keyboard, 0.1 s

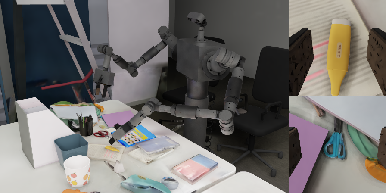R -294 681 1907, -21 95 -21, -73 -1 69, 60. L -163 771 1443, -59 73 36, 52 0 86, 41. Camera 846, 0 34 94, 100 0 0

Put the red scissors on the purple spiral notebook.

R> x1 L> a14 f7 w25 k1 e1 l2
